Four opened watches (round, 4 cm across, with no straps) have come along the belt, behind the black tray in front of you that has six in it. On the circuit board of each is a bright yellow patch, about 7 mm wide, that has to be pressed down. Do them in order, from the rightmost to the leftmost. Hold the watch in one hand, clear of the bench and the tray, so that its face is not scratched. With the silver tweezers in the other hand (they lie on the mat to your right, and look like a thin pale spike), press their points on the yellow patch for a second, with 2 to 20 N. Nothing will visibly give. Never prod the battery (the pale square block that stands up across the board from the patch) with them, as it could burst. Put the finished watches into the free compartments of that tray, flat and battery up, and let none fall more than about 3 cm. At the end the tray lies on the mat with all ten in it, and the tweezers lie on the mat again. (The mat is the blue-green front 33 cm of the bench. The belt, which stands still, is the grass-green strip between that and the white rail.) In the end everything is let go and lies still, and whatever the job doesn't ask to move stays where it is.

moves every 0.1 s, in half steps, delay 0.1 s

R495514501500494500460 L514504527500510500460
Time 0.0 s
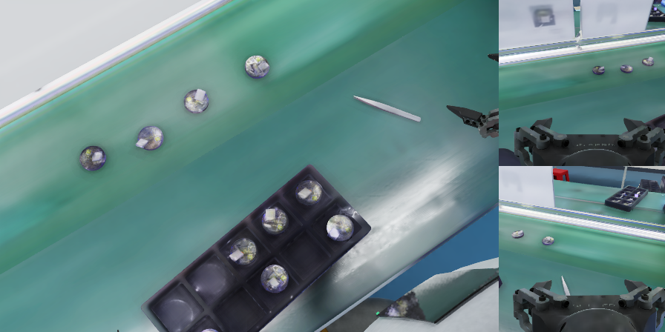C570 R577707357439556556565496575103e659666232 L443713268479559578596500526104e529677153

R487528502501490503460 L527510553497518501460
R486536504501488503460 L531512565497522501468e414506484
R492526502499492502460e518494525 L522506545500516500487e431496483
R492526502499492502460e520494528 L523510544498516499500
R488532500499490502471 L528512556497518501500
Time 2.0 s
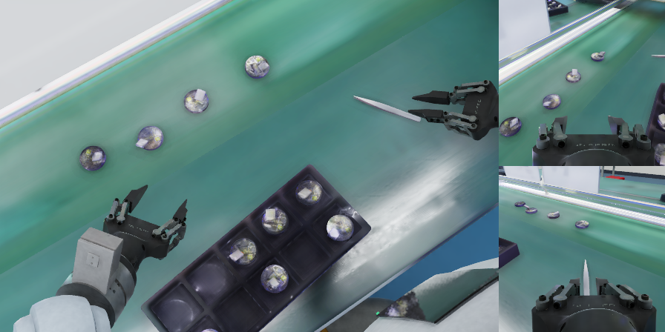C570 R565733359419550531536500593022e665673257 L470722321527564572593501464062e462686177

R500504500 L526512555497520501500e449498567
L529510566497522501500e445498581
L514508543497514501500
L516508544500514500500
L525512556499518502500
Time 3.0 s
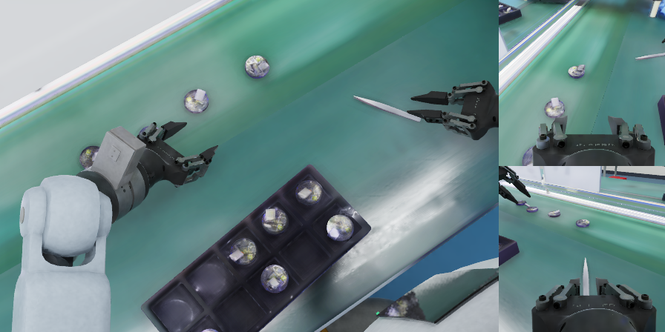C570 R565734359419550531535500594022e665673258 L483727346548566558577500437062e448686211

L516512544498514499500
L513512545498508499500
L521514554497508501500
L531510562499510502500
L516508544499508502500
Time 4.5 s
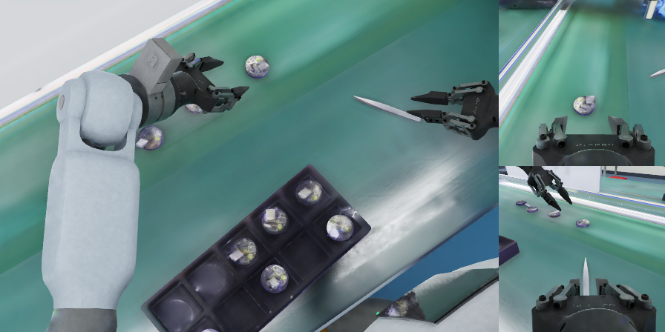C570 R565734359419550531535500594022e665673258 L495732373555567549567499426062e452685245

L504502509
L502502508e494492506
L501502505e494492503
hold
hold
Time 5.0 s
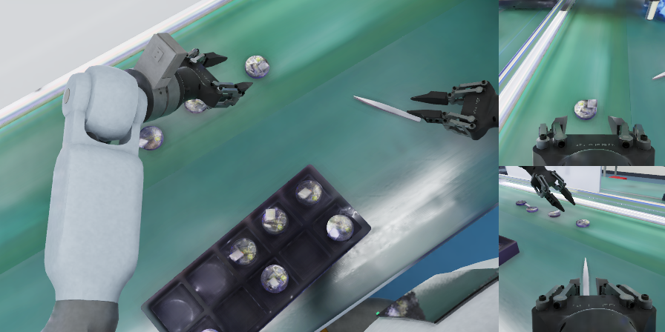C570 R565734359419550531535500594022e665673258 L497732375555567549567500426062e452684247

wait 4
R496504502
R492508502
R492508502500502500500
R494508503
R492508502
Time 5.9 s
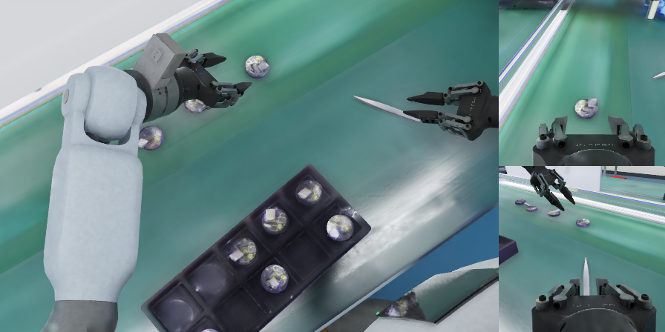C570 R564735360419550531535499594022e664674259 L496732375555567549567500426062e452684247

R491510504
R492510502498504499500
R494510503
R492508502
R494510503
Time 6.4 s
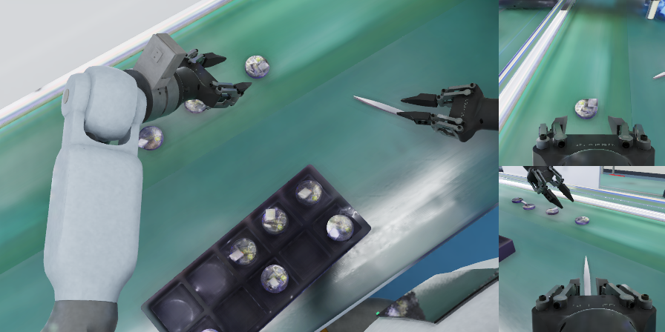C570 R561738360420550532537500593022e663676259 L496732375555567549567500426062e452684247

R496512502
R497510501
R497508501
R500508500
R500506500
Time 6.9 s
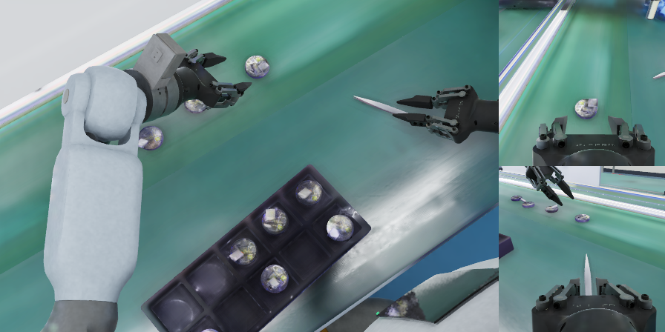C570 R560740360420550532537500593022e662677260 L496732375555567549567500426062e452684247

R502508501
R499506502
R499508502
R500506500
R502506501
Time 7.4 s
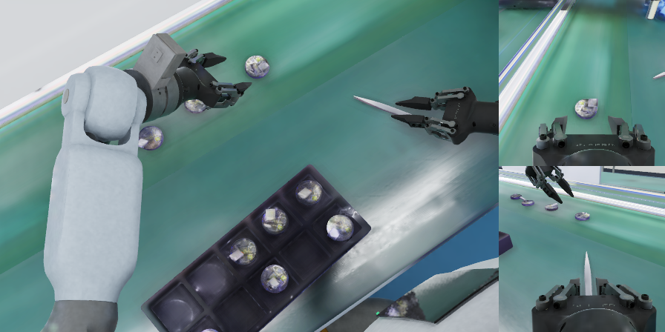C570 R560742360420550532537500593022e662678260 L496732375555567549567500426062e452684247

R502506501
R500508500
R500508500
R500508500
R500500500
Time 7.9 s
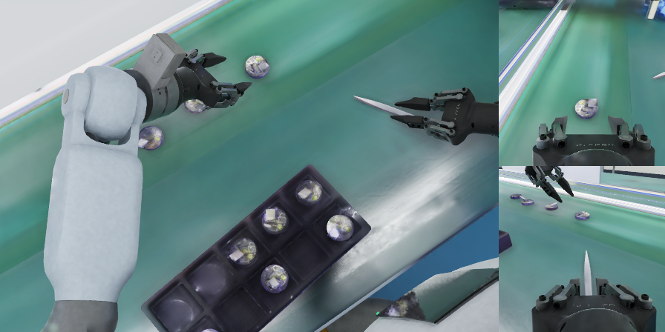C570 R560743361419550532537499593022e662678260 L496732375555567549567500426062e452684247

hold
hold
hold
R502500501500500500478
R502500501502500501478
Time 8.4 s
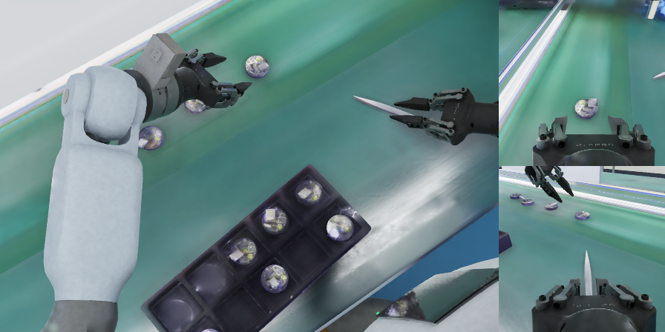C570 R560743361419550532537500593018e661678260 L496732375555567549567500426062e452684247

R500500500502500501487
R500502500500500500492
R500500500500500500492
R500500500500500500492
R499486502
R500472500
R498450499
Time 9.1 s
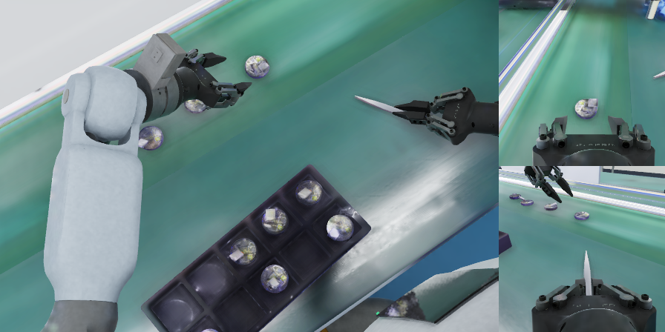C570 R560741361420550532537500593009e662678260 L496732375555567549567500426062e452684247

R498438499
R496458500
R497484498
hold
hold
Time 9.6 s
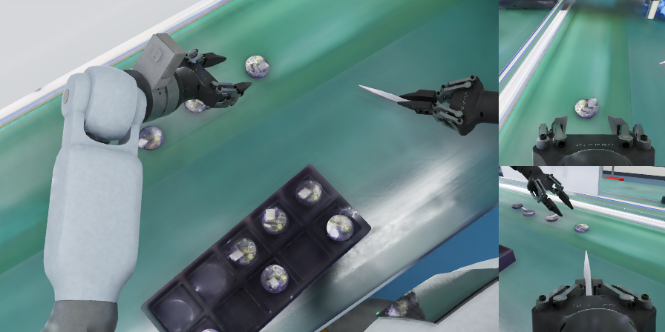C570 R560733361420550532537499593009e664675259 L496732375555567549567500426062e452684247

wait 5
L503502502
L504506505
L508506507
L509504505
L508504507
L508506507
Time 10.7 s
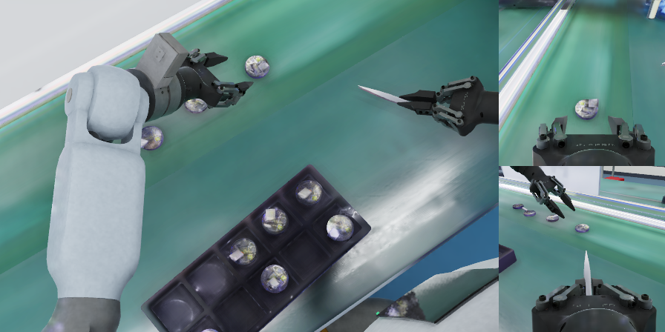C570 R560733361419550532537499593009e664675259 L497733376555567549567500426062e453684248

L509508508
L509506505
L509504505
L508506507
L510508506
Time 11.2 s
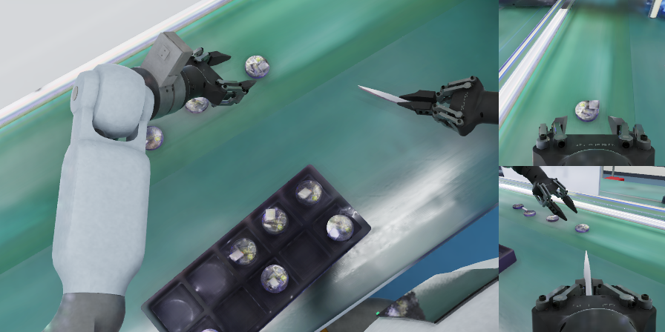C570 R560733361419550532537499593009e664675259 L498735377555567549567500426062e454685249

L507504504
L507504504
L508506507
L509508508
L509506505e495494504
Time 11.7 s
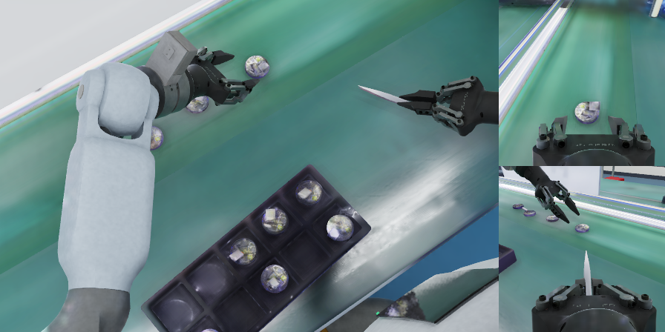C570 R560733361419550532537499593009e664675259 L500737378555567549567500426062e455685250

L509506505e494492503
L504506505
L506506506
L509504505
L510504506
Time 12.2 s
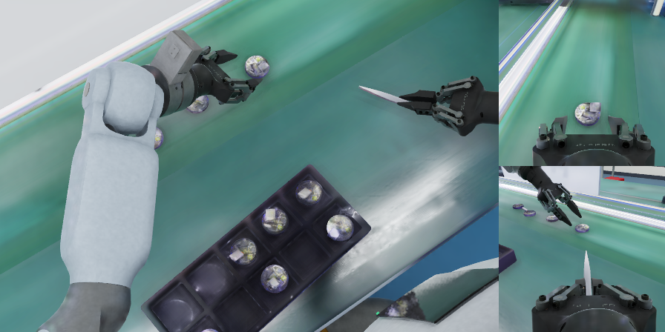C570 R560733361419550532537499593009e664675259 L501738380555567549567500426062e455684251

L508506507
L509506508
L506504506
L509504505
L508506507e496492507
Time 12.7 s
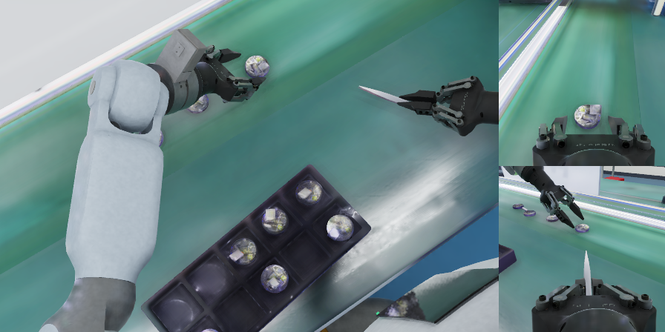C570 R560733361419550532537499593009e664675259 L502739381555567549567500426062e456684253

L510508506e496492507
L504506505
L503508502
L507506504
L507508504
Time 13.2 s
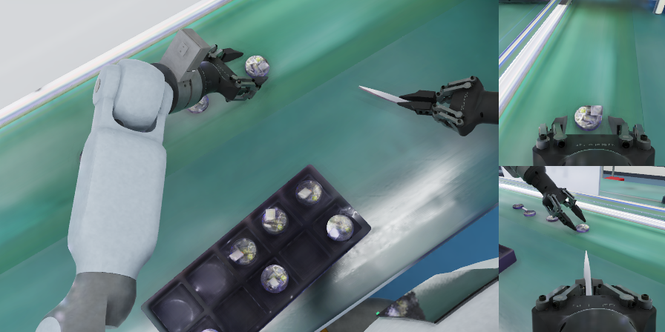C570 R560733361419550532537499593009e664675259 L503741382555567549567500426062e456683254

L507508504
L506508501
L504506500
L504508500e493492500
L504508500e492492502
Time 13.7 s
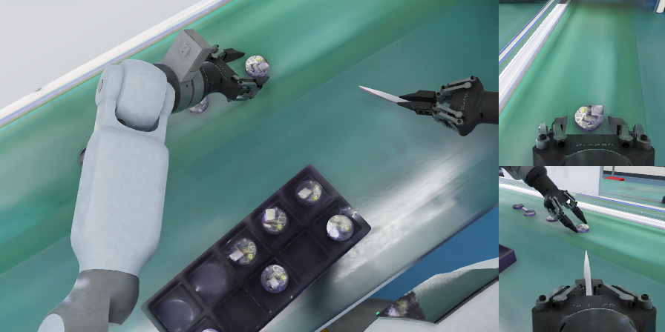C570 R560733361419550532537499593009e664675259 L504743383555567550567500426062e456684255

L498508499
L498506499
L500508500
L500510500
L500500500
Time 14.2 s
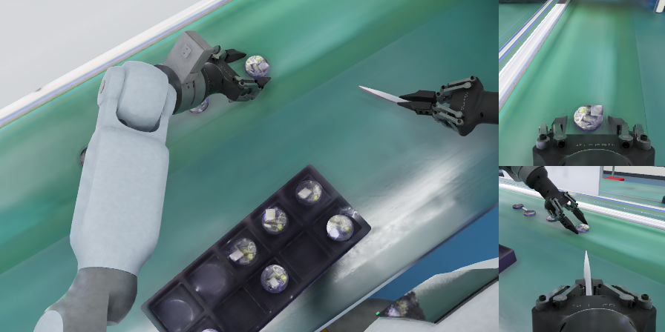C570 R560733361419550532537499593009e664675259 L505743383555567550567500426062e455683255

L500500500
hold
hold
L503500499501500498495
L503498499501500498495
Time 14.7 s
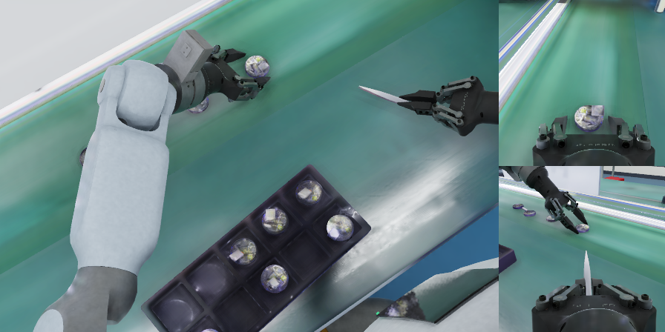C570 R560733361419550532537499593009e664675259 L504743383555567550567500426061e455683255

L500498500500500500467
L500498500500500500469
L500500500500500500479
L500500500500500500487
L500500500500500500487
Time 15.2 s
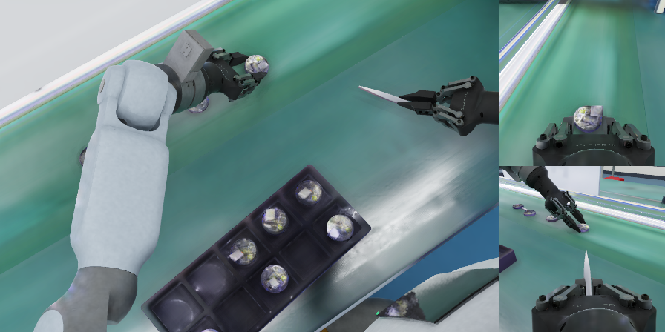C570 R560733361419550532537499593009e664675259 L504743383555567550567500426041e455683255

L500500500500500500487
L500488500
L500476500
L500458500
L502448501
L502464504
L502484504
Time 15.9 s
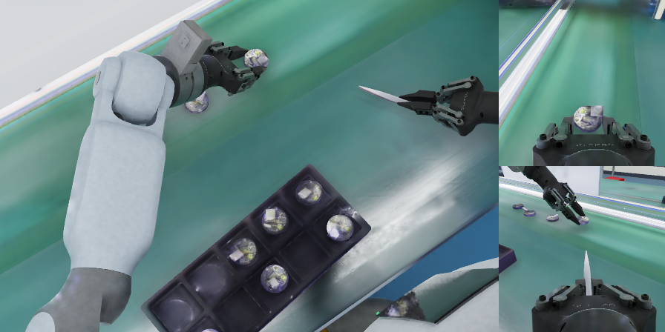C570 R560733361419550532537499593009e664675260 L504736383555567550567500426041e453681255

hold
hold
R481486493498496487492 L500490484501504505490
R463474488496490475492 L499482467503506511490
R446454485500486472492 L498480460504508514490
R446456485500486472492 L504484458502508513490
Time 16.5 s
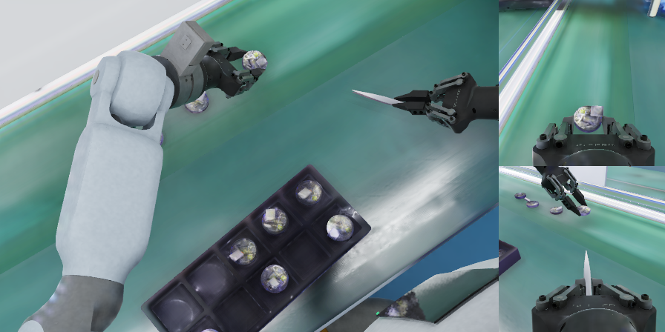C570 R558731359424558529534499594009e665674264 L503734380553569549566503425041e451680253

R446456482498486471492 L502488457502508513490
R448458486498486471492e543384688 L503492455504508514490
R446456485500486472492e541282754 L501496454502508513490
R461472479498484464492e489262756 L503496455502508513490
R468472479498484468492e449310693 L500496456502508513490
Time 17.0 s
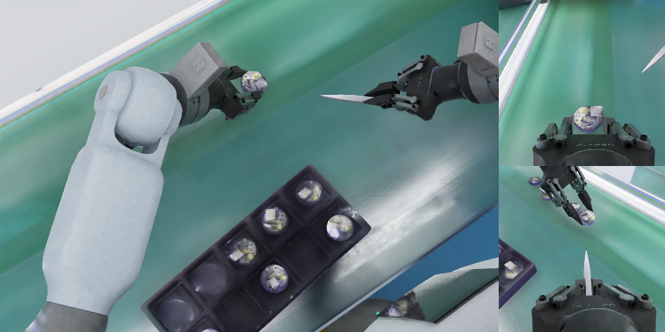C570 R544721356437575520524495597009e672655301 L503732369548574547560512421041e445678245

R491478499499494469492e449354630 L505498473503504506490
R493464517502498469492e423324635 L503498472503504506490
R511474520501502466492e417318621 L501500479501504505490e484486488
R512466523502500453492e369258639 L499498474502504508490e479480488
R511458529504498442492e321210643 L497496466502506513490
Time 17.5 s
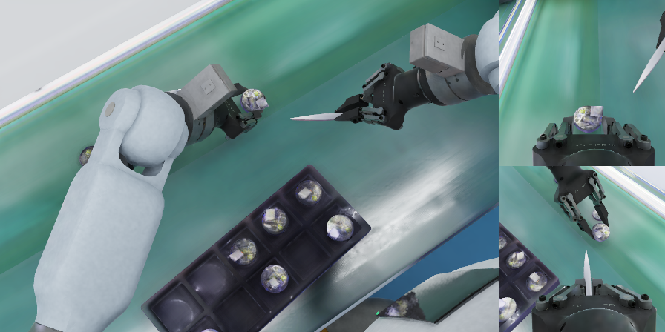C570 R532718347442581509511497599009e663637328 L502732361544577546556517419041e441676239

R517450542508496431492e274160631 L499496458502508513490
R533444566515496419492e234114601 L501494459502508513490
R567452600525502422492e268126556 L502496473502504508490
R599460640534512430492e320158503 L505496491
R602462658537518445492e377220465
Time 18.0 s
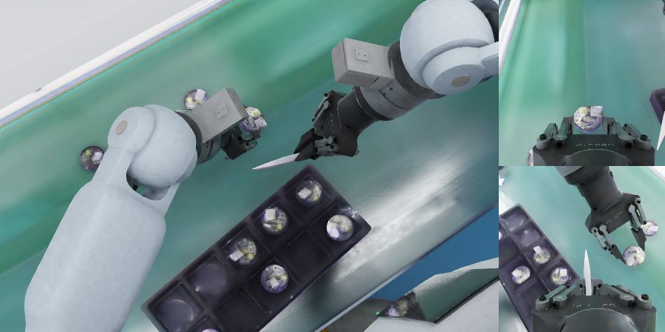C570 R517714331457590491496508600009e633612351 L502731352538580545550523416041e437672234

R578464632530518469492e424308451
R511468564515508490492 L496500486500502504490
R478486498501500494492 L496500475500504507490
R466482499e437458488 L500496472502506508490
R480490502e448454481 L502496485501504505490
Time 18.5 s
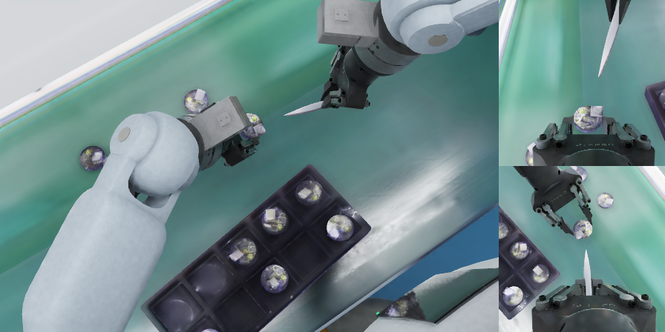C570 R525707347476597507503494600009e613577346 L501731349536582545547525416041e436671233

R488500509 L503496495
R486510508
R485510505e451476489
R486508504e444466481 Le492488502
R492504509 Le492486502
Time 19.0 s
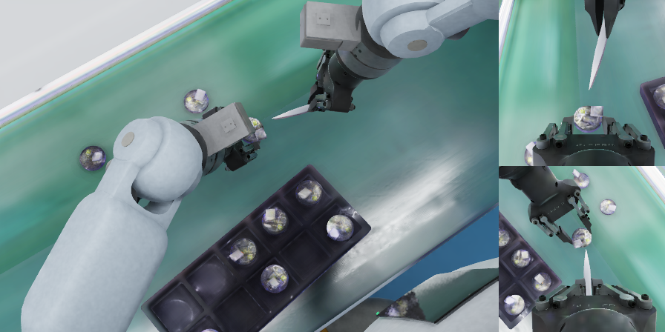C570 R521709347476597507503494600009e602570344 L501731348536582545546526415041e435671232

R493504508
R490506506e463482488
R488506505e455480483
R495502509
R498500508
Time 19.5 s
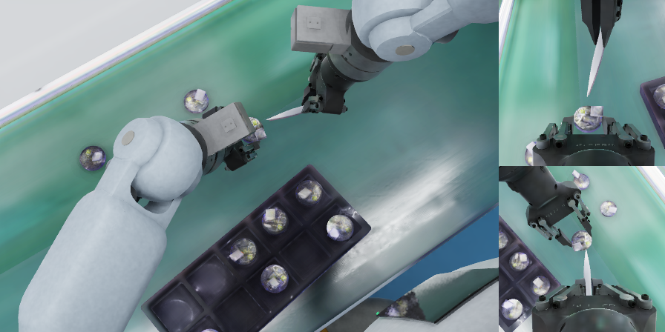C570 R519710347476597507503493600009e594566341 L501731348535582545546526415041e435669232

R499500506
R499500506
R500500504
R499500502
hold
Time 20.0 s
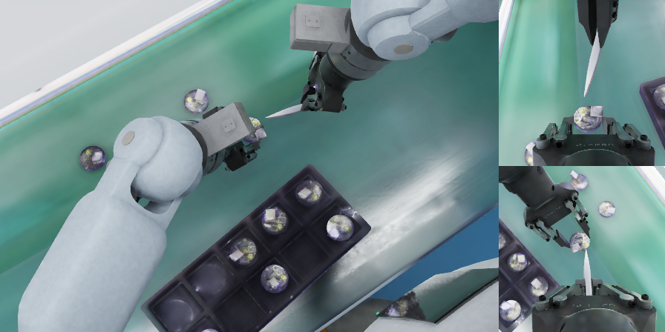C570 R519710348476597508503493600009e593566341 L501731348535582545546526415041e434669232

hold
R495502501
R490504501
R488504500
R487504499e468492491
R485506498e467492490
R490506501
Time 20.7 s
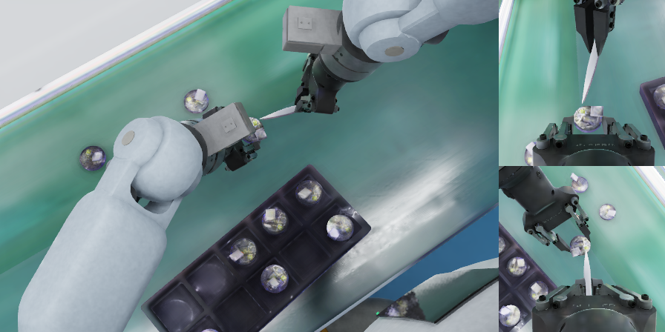C570 R516711348476597507503493600009e589566340 L501731348535582545546526415041e434669232

R493508500
R491510499
R491508499
R494506499
R497506498
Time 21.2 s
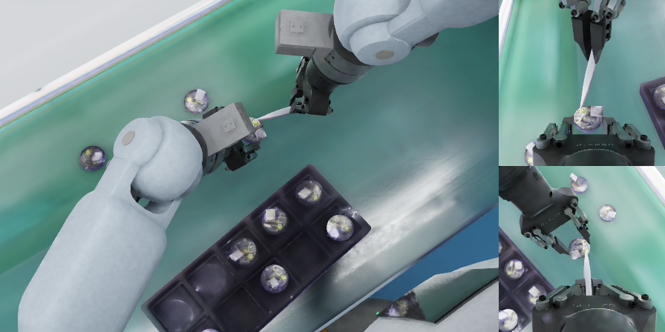C570 R515713348476597508503493600009e586566341 L501731348535582545546526415041e434669232

R497506498
R497506501
R497506501
R498506499
R498508499
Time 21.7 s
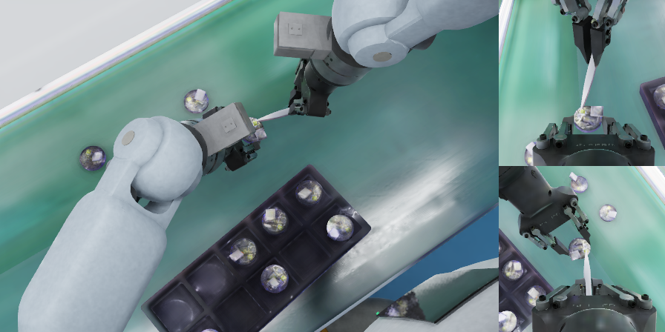C570 R514715348476597508503493600009e585568341 L501731348535582545546526415041e434669232

R497508501
R497506501
R497506501
R498506499
R500500500
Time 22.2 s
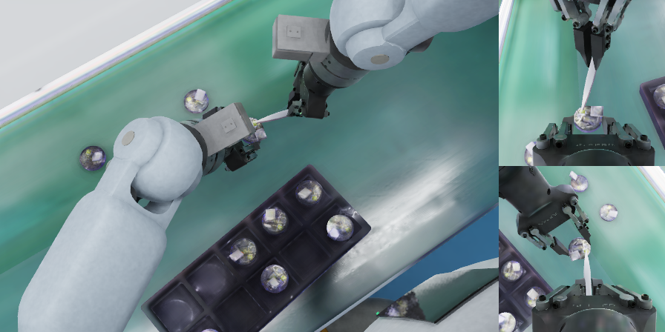C570 R514716348476597508503493600009e584568342 L501731348535582545546526415041e434669232

R500500500
hold
hold
R500502500
R497504501
R497504501
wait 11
R520484498
R537466496
R545458494 L504506477499496497490
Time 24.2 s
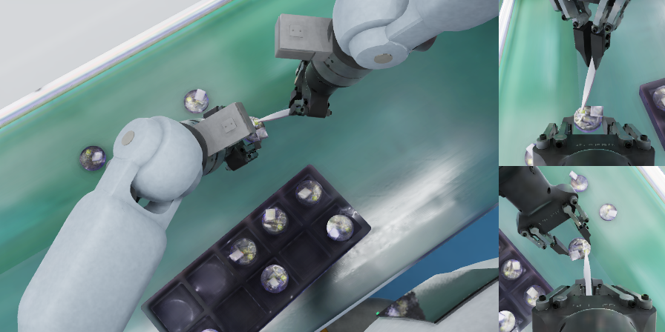C570 R516714348476597508503493600009e586567341 L502730348536581545545527415041e434669231

R545458491 L506512455496494495490
R527476493 L514512441494494490490
R509492496 L516506445496494486490
R502500497 L515508444495492488490
Re486490489 L516508445495492488490
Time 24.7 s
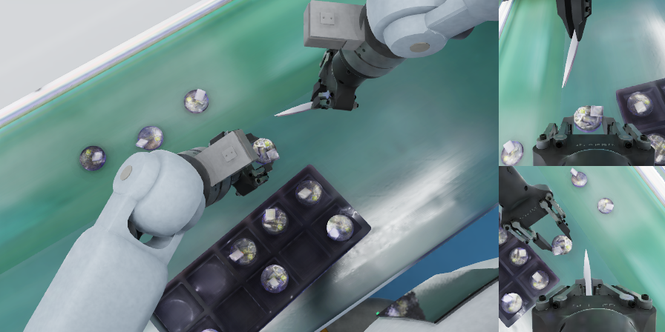C570 R522708347476597508503493600009e594562337 L507730337542579545551521417041e434671221

Re484488488 L517508443496494486490
L515510444496494486490
L515508444495492488490e496486444
L517508443495492488490e496482447
L518510441495494488490
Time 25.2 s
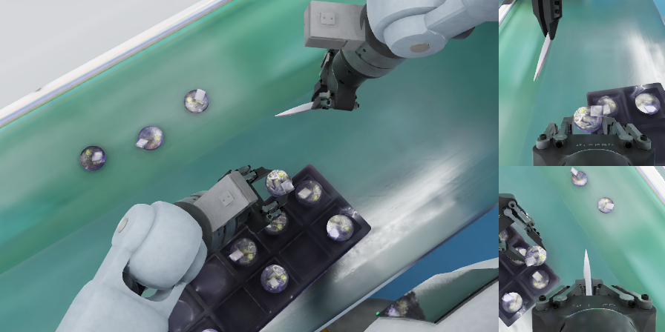C570 R522708347476597508503493600009e593561336 L512729325548574547558513419041e435671209

L518510441495494485490
L516508442495494485490
L515510444495492488490
L507510465496496495490
L508512467496498495490
